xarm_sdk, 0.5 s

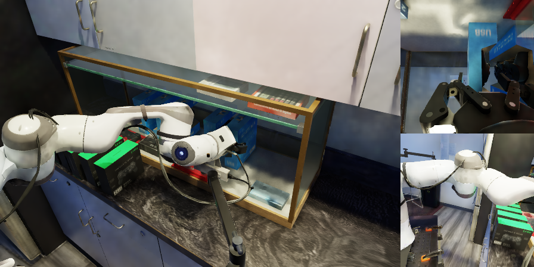R 643 -589 150, 77 -45 -45, 51 86 0, 81. Camera -252 -552 793, 83 8 -56, 6 -100 -6
arm.set_servo_cartesian([643.4, -589.1, 150.2, 179.4, 63.6, 149.0])
arm.set_gripper_position(785)

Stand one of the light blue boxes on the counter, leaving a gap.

arm.set_servo_cartesian([641.9, -588.2, 149.2, 179.3, 63.5, 148.8])
arm.set_gripper_position(401)
